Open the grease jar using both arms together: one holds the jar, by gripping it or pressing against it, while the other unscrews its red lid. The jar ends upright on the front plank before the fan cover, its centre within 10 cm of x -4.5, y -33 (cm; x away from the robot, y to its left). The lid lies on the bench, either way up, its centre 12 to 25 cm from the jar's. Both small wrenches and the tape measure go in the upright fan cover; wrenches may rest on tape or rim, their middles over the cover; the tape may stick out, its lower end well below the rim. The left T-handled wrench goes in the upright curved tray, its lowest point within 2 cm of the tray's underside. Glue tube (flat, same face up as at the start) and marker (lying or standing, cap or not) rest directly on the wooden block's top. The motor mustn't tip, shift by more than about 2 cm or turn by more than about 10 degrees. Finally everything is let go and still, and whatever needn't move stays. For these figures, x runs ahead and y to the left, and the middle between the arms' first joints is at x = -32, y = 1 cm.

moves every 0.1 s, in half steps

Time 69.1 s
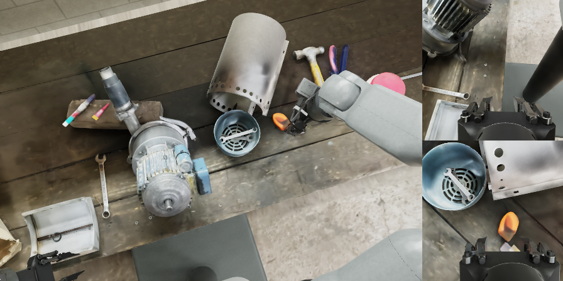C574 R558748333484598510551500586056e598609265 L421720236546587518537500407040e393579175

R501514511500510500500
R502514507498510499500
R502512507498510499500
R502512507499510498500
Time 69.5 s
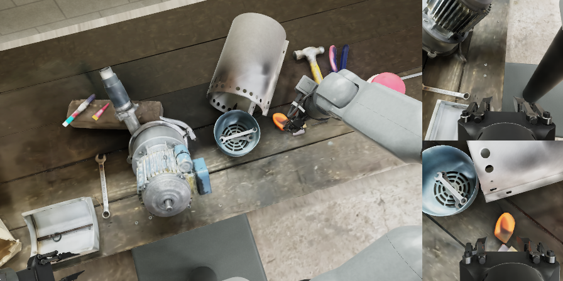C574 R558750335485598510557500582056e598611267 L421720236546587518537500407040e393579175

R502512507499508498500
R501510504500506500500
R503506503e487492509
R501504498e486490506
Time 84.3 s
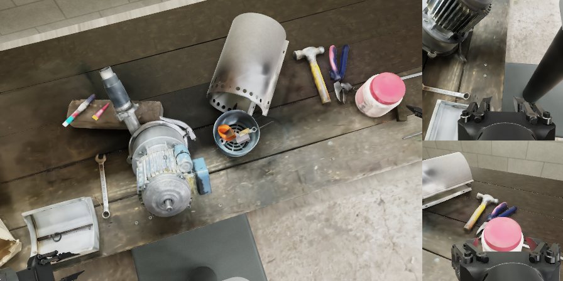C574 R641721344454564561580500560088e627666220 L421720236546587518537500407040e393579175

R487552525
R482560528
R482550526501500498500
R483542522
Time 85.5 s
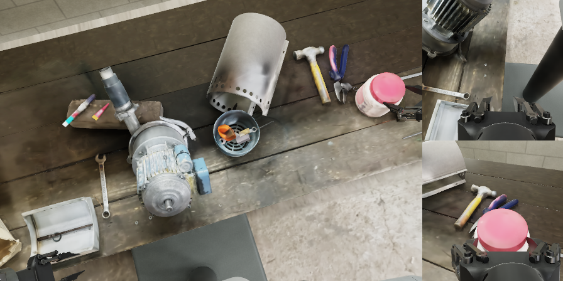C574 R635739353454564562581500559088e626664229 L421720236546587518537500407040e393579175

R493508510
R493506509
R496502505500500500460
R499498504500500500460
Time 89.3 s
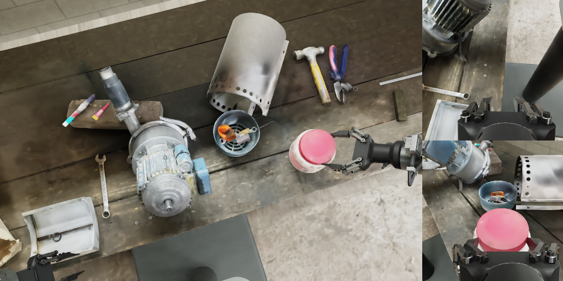C574 R575732308427564522529500596086e626663201 L421720236546587518537500407040e393579175

R450504457500488500490
R452504457500490500490e499476483
R448506454500490500490e499472483
R464504465498492501490
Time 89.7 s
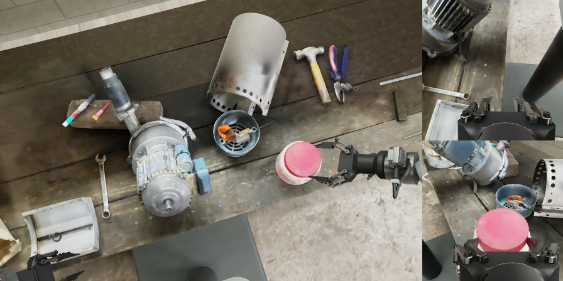C574 R565733300425564517522500598086e625660198 L421720236546587518537500407040e393579175

R482504483
R490506491
R491516493
R495524495e504484509
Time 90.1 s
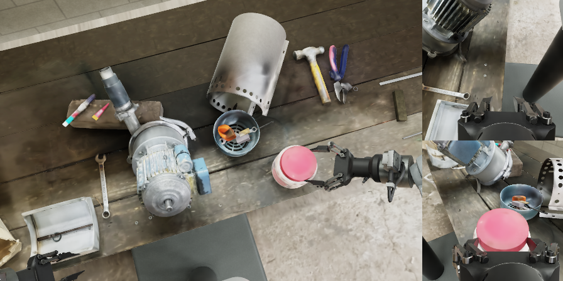C574 R563735298425564516521500598086e625659198 L421720236546587518537500407040e393579175

R510522493e504482509
R523518492
R522510496
R518506497
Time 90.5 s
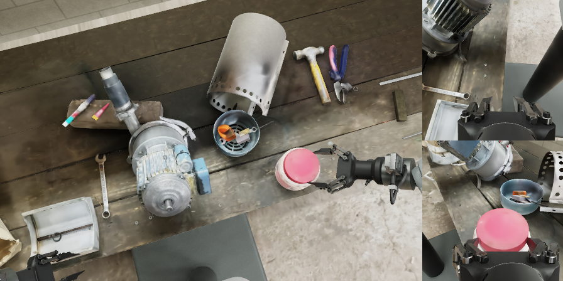C574 R567738297425564516521500598086e626657198 L421720236546587518537500407040e393579175

R516506496
R516508496
R509504498e502486507
R509504498e502484509
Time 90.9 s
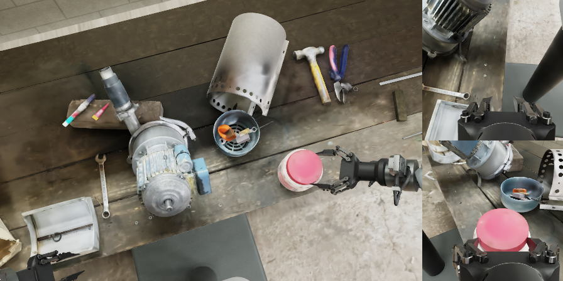C574 R569739296425564516521500598086e626656198 L421720236546587518537500407040e393579175

R511506499
R511506499
R509504498
R509504498
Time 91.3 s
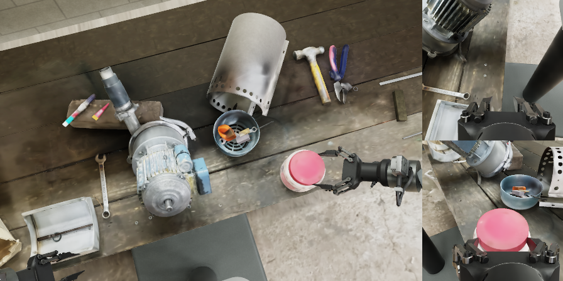C574 R571740296425564516521500598086e626655199 L421720236546587518537500407040e393579175

R506504500500498500514
Re502490507
Re501490504
R503504497
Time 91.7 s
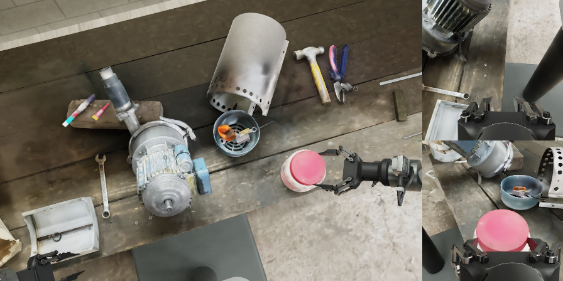C574 R571740296425564516520500598088e626654200 L421720236546587518537500407040e393579175

R503504497
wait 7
L501502502502498499500e495504496
L501504504e486510492
L502508507504496495500e471522486
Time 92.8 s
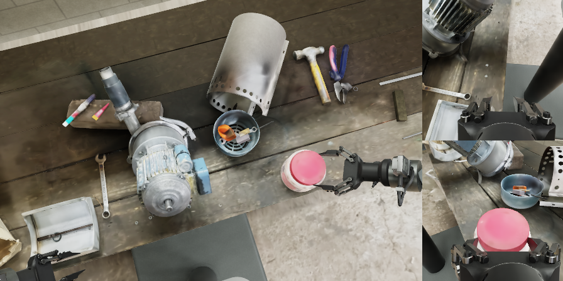C574 R571740296425564515520500598088e626654200 L421720237547586520538501407040e391581174

L503514513507496491500e455534481
L501520519510494488500e442548476
L504524522510492486500e433562471
L508530523511490484500e428576467
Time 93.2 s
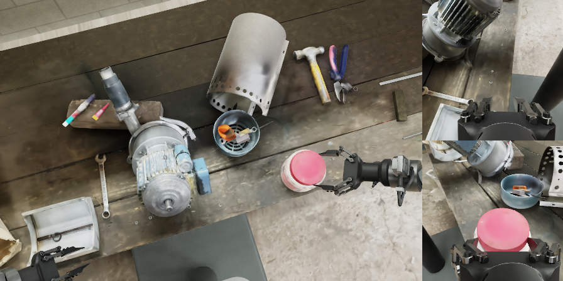C574 R571740296425564515520500598088e626654200 L422725241554580528542503409040e379593169

L516536525511490482500e426590467
L524544525510490480500e426604469
L534548526510490478500e428618474
L546550528510490478500e436630476
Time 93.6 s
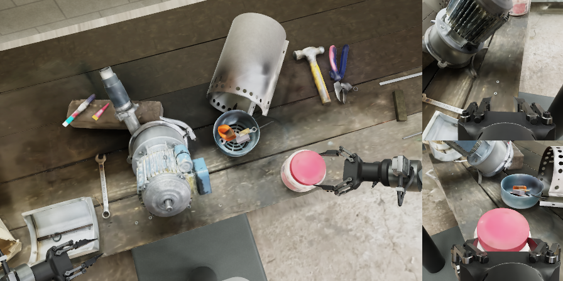C574 R571740296425564515520500598088e626654200 L428734246562569537548504413040e364615164

L561552527510492478500e445642482
L575552527509494476500e453652491
L590550527509496474500e465658499
L603546527509498476500e479662507
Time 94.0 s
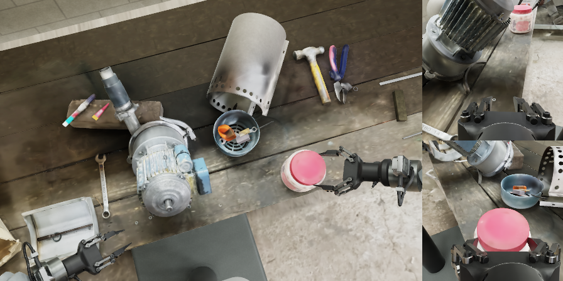C574 R571740296425564515520500598088e626654200 L445744252572554544552501414040e355646162

L613540526507500475500e494660515
L624528524509502476500e506654522
L629520522508504477500e520648526
L633510514508504479500e531638531
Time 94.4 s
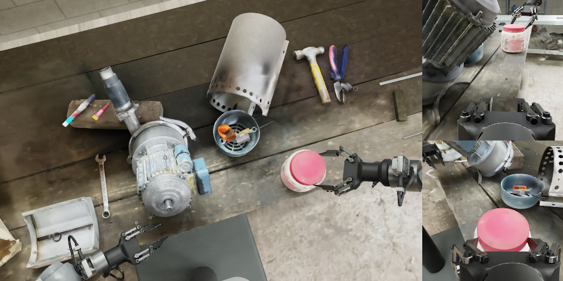C574 R571740296425564515520500598088e626654200 L471749257580538546550499413040e357678166

L631500514509506482500e537626537
L628490511509506482500e543614539
L618484510509506484500e545598540
L607482503508506486500e544582537
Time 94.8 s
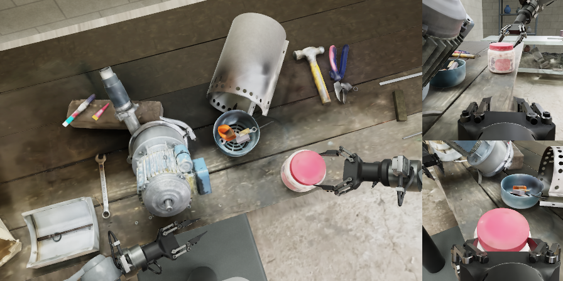C574 R571740296425564515520500598088e626654200 L497747259586525544546499411040e365700174

L593478503508506488500e541568532
L575482498505506491500e536552527
L552486500505504495500e526536520
L529492500e516520511
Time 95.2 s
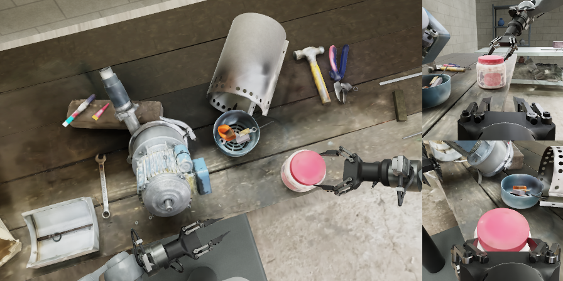C574 R571740296425564515520500598089e626654200 L511743259589518542543500410040e372710179

L510498501e505506504
hold
hold
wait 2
R506498502499496489500 L524502517501498498540
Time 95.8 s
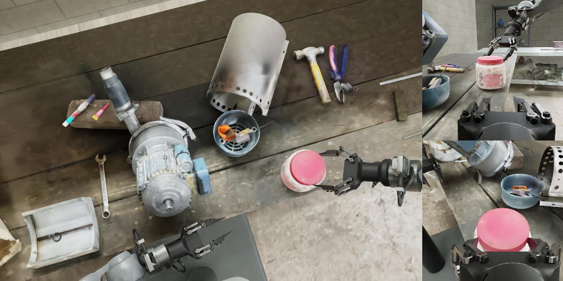C574 R572741296426566515520500598089e626654200 L512743260589518543543500410046e374712180

R512498501498494479500 L551504533501494498540
R507492506499492481500 L551504533501494498538
R501494502497492481500 L549508532501496498519
R501498502496494476500 L554510538500494500508
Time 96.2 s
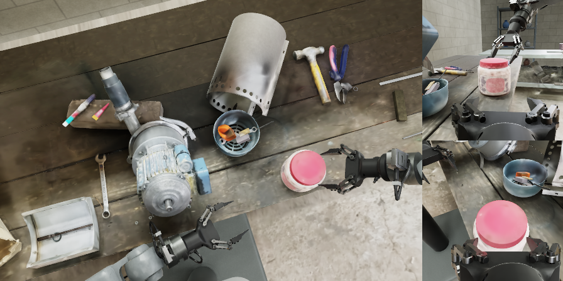C574 R575741296437577510516500599089e626652201 L523744267587516546547500412088e383721185

R497494503500494479500 L549508532
R498496501500494479500e501476511 L549506532501496498500
R498498501498496477500e500474515 L553510540501492498500
R496498499498496479500 L549508532
